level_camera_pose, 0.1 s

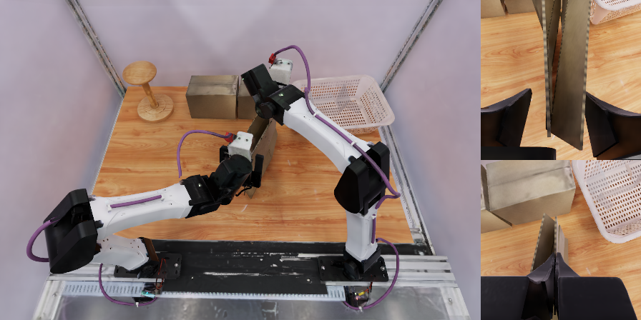R 95 627 574, 23 56 79, 96 0 -27, 2. L 12 680 383, 36 41 84, 93 -11 -35, 70. Camera 859, -1 86 51, 100 2 0
R524657393523556579596500473002 L503670346536541584593489465070

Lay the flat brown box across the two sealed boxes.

R524657393523556579596500473000 L503670346536541584593489465030
